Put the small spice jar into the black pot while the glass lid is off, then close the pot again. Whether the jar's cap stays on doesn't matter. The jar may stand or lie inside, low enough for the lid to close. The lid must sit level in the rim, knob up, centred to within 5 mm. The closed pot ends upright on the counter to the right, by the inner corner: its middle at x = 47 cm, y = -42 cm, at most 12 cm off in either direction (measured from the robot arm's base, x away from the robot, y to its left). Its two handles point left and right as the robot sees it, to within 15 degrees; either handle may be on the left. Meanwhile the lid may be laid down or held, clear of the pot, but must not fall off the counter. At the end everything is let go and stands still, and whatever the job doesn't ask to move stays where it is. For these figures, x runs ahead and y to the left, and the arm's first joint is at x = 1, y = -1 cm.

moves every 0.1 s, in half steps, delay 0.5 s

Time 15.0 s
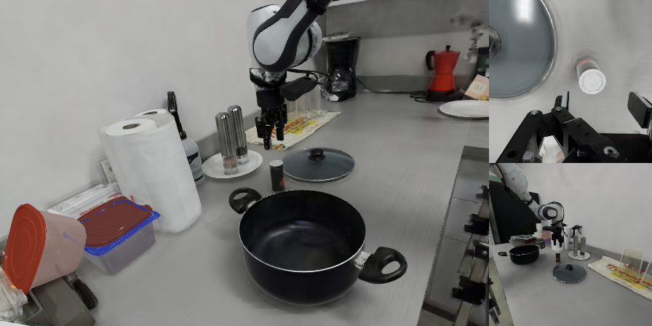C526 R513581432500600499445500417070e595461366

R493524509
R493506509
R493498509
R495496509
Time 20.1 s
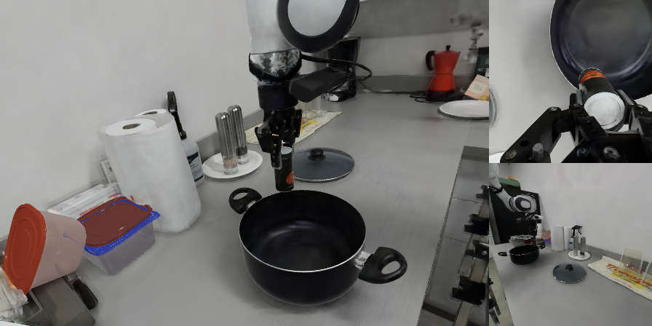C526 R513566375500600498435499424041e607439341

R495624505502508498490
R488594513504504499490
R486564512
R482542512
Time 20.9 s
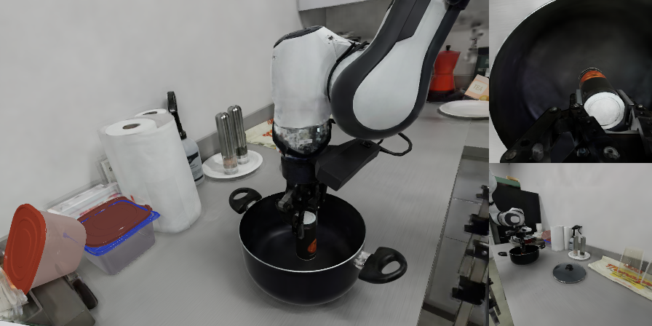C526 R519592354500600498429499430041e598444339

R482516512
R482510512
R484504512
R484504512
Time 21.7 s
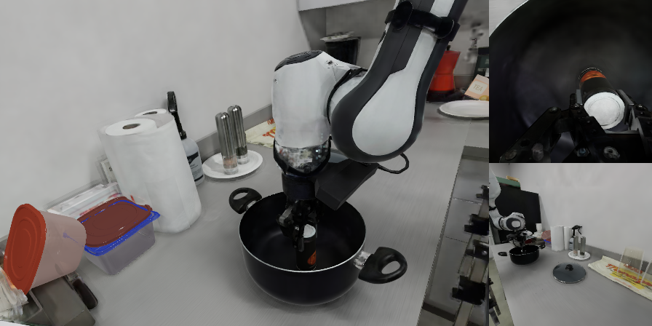C526 R518599354499600499429499430041e594448340

R504500501
R506500501
R506500499
R506500499
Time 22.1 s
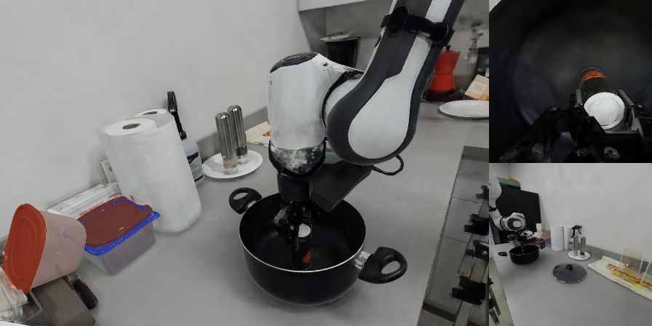C526 R516599355499600501428500430041e592449339

R504500499
R504500499498500500518
R504498499498500500518
R504480499498500500518
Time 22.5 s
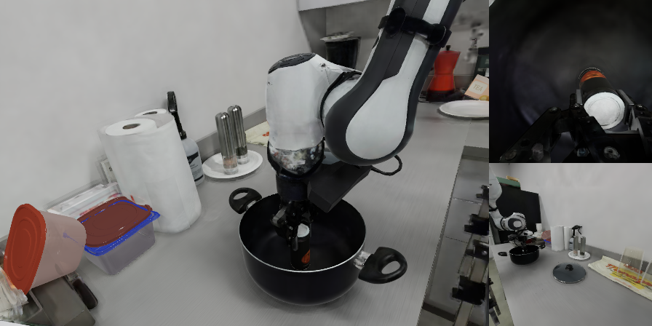C526 R516599355499600501428500430041e592449339

R502458498498500500513
R502416500
R500378500
R513366510
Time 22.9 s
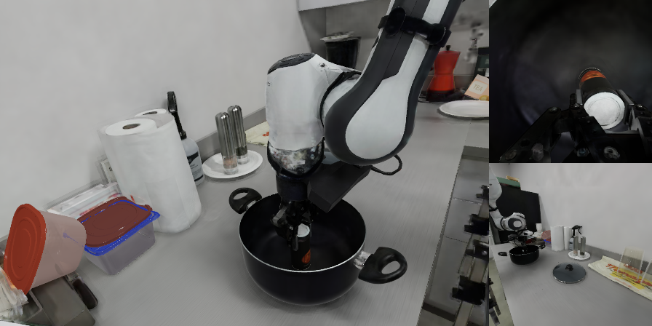C526 R516600355500600501428500430044e592449339

R530368518
R563404543
R593438563
R611468577
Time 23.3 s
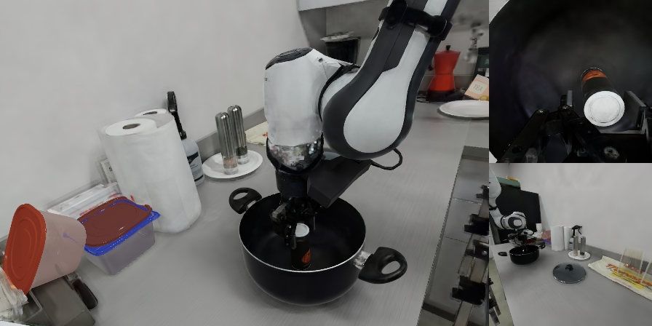C526 R517596356502600501428502430060e594447339

R618486584
R596490565497498506500
R573490546497498508500
R540488519499498508500
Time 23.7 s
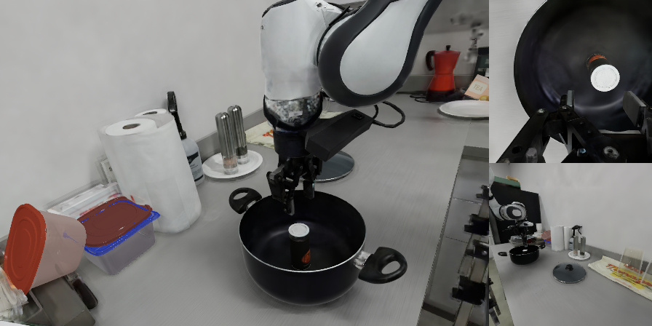C526 R519580361502600502428502431060e605439337

R518488502499498510500
R503488494499496510500
R499488492499496510500
R499488494499498508500
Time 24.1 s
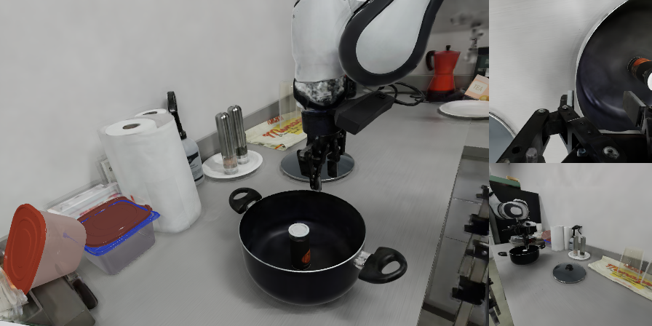C526 R535579374504600501427503431060e613436339

R499488494499498508500
R501490494499498508500
R501492494
R503496496
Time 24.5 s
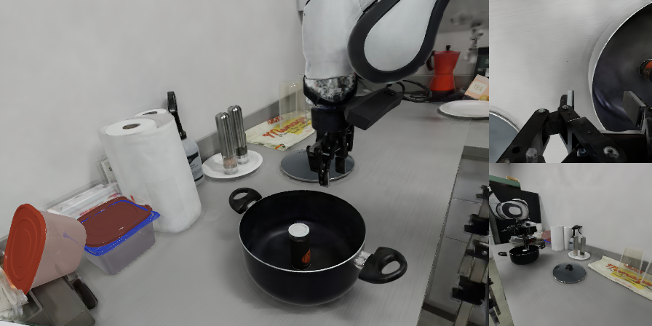C526 R538579376504600501427503431060e615435339

hold
hold
hold
R496502501
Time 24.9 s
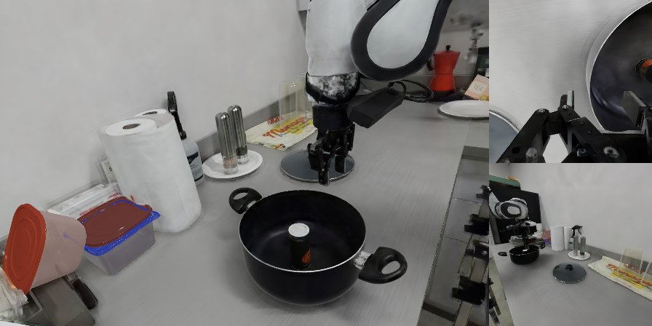C526 R538578376501600501428501431060e616434339

R496502501
R496502501
R496502501
R498502502
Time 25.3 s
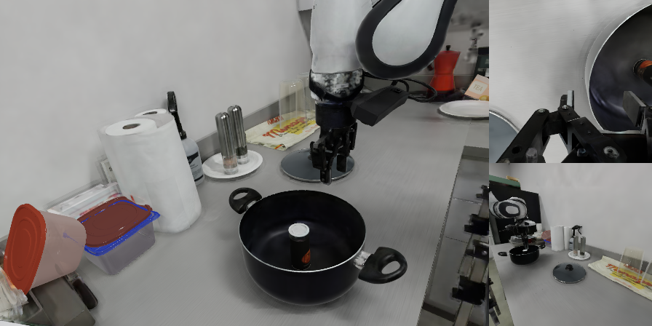C526 R539577375499600500428500430060e617434338

R498502502
R498502502
R496502501
R496502501
R496502501
R498502502
R498504502
R498504502
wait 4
R502520502
R504542503
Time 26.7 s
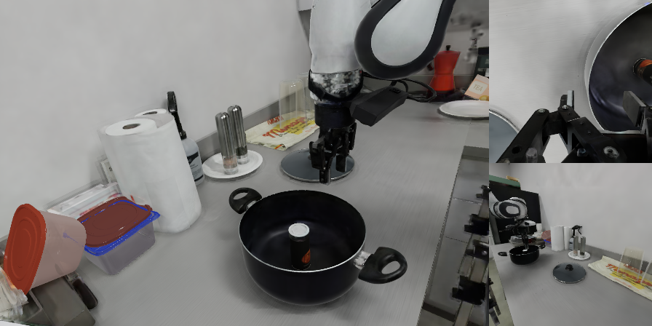C526 R538577376499600500428500430060e617434338

R503578506
R503608510
R503606510
R500592512
R496558512
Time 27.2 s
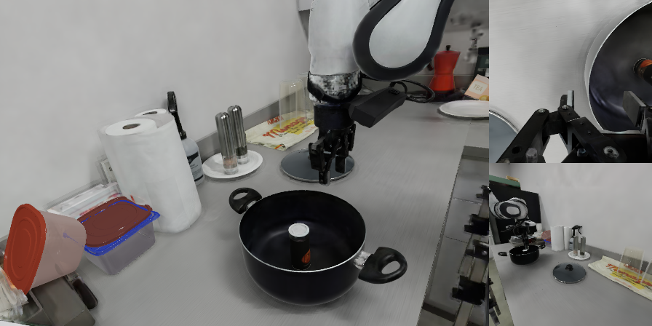C526 R538578376500600500428500431060e616435339

R494526511
R494506511
R497496510
R501494508
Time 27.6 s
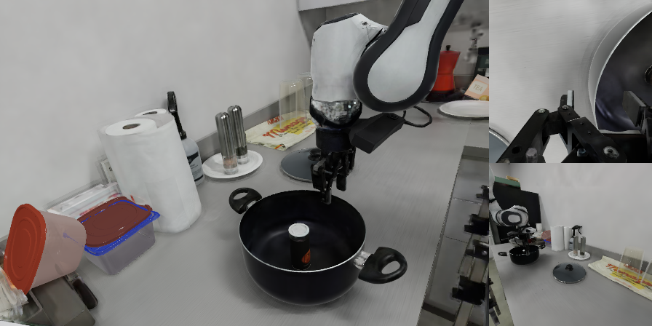C526 R539591376500600499428499431060e608439343

R503496506
R503496504
R504496503
R504496501
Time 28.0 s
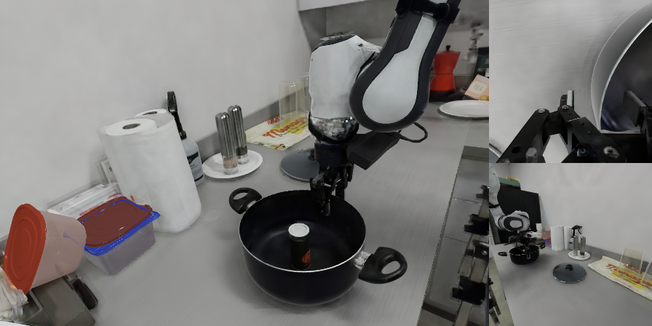C526 R538597376500600499427499431060e603443346

R502496498
R503496496
R503498496
R503498496
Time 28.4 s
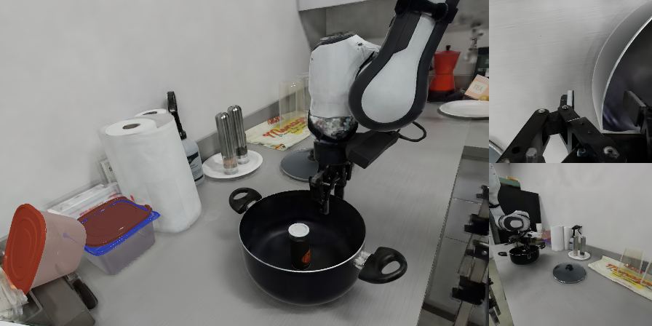C526 R538597377500600500427499431060e603443346

R504498499
R504498499
R504496499
R502496498
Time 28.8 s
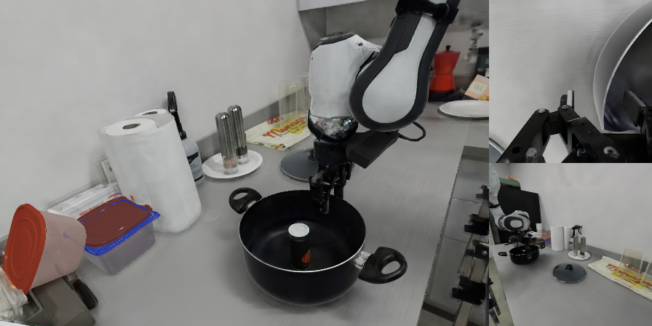C526 R538597378500600500428500430060e603443346

hold
hold
hold
R500500500498502498460
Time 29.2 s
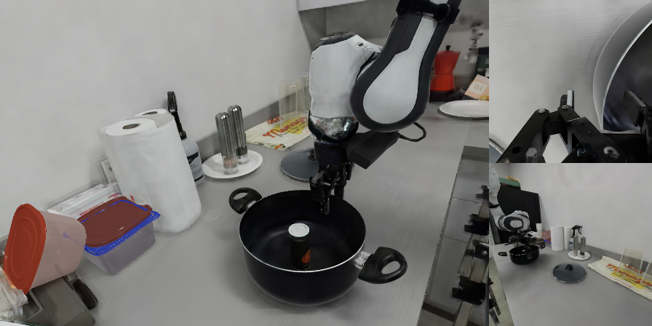C526 R538597378500600500428500430060e603443346

R500502500498502498460
R500502500498502498460
R500502500498500498460
R500502500498500498463
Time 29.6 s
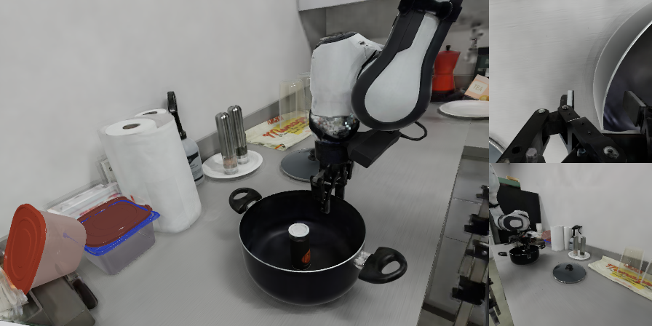C526 R539596377500600500428500430060e604442346

R500502500498500498473
R498502500498500498483
R498500500500500500493
R498500502
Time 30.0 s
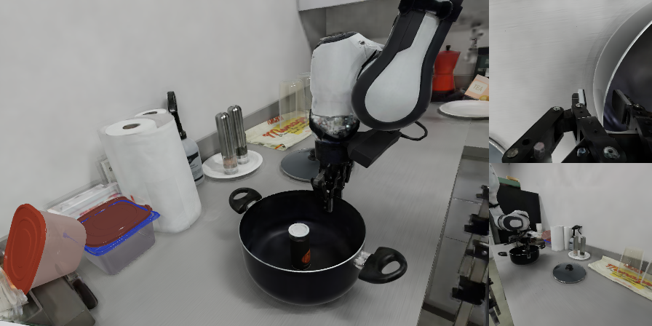C526 R539596377499600500428500430032e604442346

R498500500
R498500500
R498500500
R498500500
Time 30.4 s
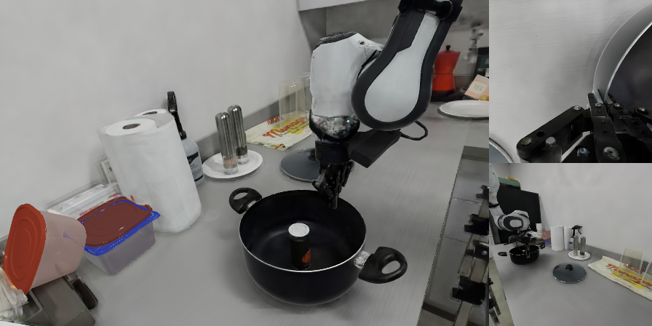C526 R539596377500600500428500430004e604442346

R498500500
R498500500
R498500500
R498500500
R498488500
R498476500
R498450500
R498424500
R503388504
R509360509
R520356529
R534362549501498506496
R555394586501486508496
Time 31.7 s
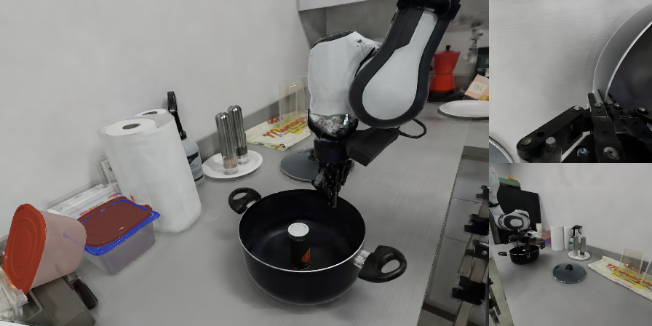C526 R538595377501600500428501430004e605441345

R572426614501476508496
R574454639501462508496
R571470651499450508496
R558476653499442508496
